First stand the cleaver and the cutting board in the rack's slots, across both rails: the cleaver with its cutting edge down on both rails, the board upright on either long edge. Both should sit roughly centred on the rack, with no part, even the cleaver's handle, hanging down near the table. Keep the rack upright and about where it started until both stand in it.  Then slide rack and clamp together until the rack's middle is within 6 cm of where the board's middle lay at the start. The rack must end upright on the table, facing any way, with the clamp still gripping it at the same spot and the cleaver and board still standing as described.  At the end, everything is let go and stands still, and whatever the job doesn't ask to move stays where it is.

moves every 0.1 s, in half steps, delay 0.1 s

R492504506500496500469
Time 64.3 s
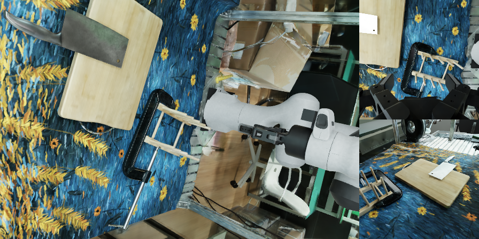C645 R670580174501600499596499470085e782496138

R484510512498490499469
R459524529496478499473
R437540546495466497483
R404562568493450494492
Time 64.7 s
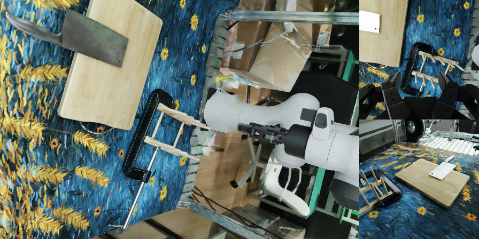C645 R667581176500600498598500478054e777495140

R378578586492438492500
R359592598490430489500
R348600607490426489500
R343604610490422489500
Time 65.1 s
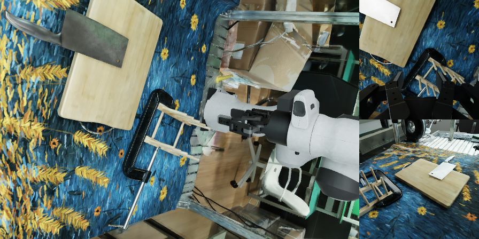C645 R652590187502600494600498510054e757490149

R339604609490422489500
R336604606490422491500
R333602603488422491500
R333602603487422493500
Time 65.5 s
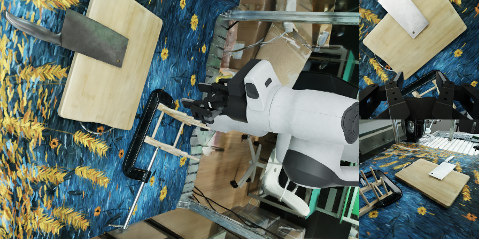C645 R632603203509599493588495548054e726493159

R337602604486422492500
R345604602486426490500
R350604600484428490500
R362606586486438492500
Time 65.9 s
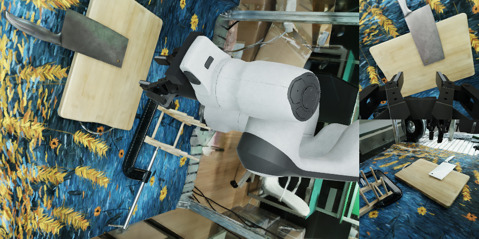C645 R612616217514599495563495577054e701506168

R371608576485446494500
R387606562487458495500
R400600552489466495500
R417592542493476496500
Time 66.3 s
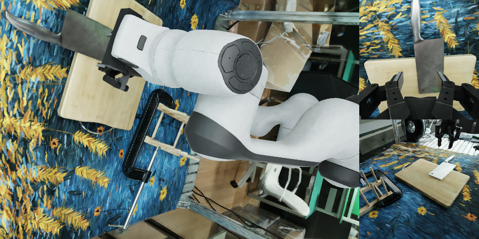C645 R596630226518598494543498590054e685525176

R429584535495482497500
R445572529495488497500
R457560524496490499500
R468544521496494499500
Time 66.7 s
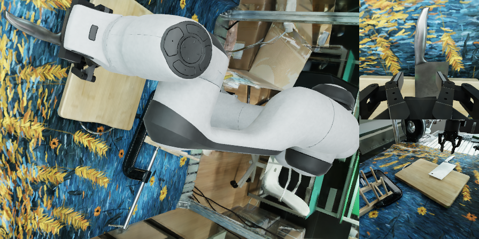C645 R588642230520598494537499593054e678541181

R478532515
R485520511
R490512508
R494508507
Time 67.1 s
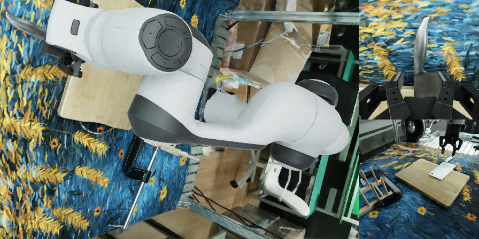C645 R586644231519598493536499593054e676547182

R497506505
R499506504
R499506504
R499506504
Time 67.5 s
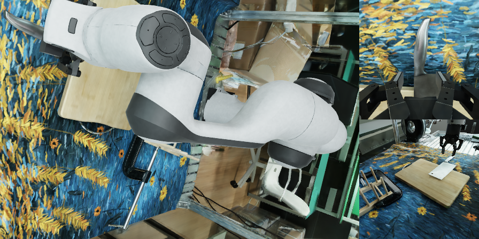C645 R586645231520598492536500593054e676549183

R499504502
hold
hold
hold
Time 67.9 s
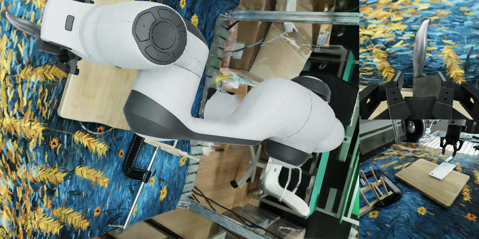C645 R585645232520598492535500594054e676551183

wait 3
R502508499
R502518499
R503536497
R503552497
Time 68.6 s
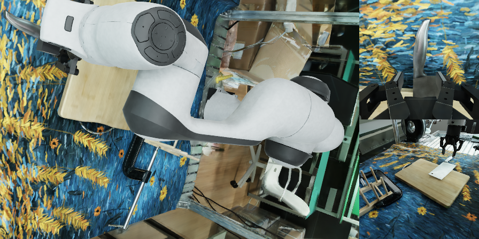C645 R586646232520598492535500594054e676551183

R501558498502500501500
R496558499
R491546502
R489532503
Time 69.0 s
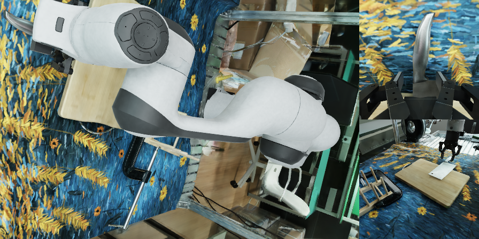C645 R587655230523597491535500594054e675554184

R486518505
R486510507
R486506507
R486506507
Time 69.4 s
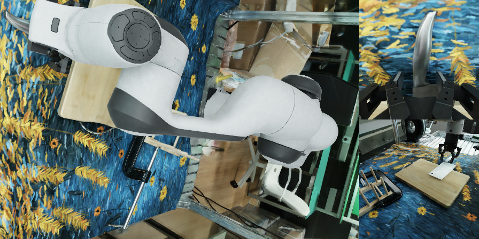C645 R587655231522597492535500594054e675555184

R486508505
R489508503
R493506502
R498504499
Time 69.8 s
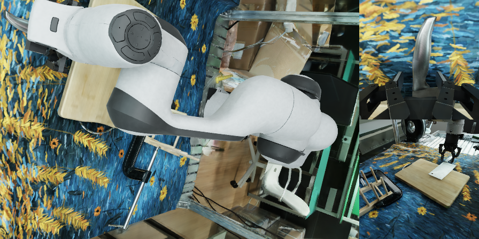C645 R586656231520598493535500594054e675556184

hold
hold
hold
hold
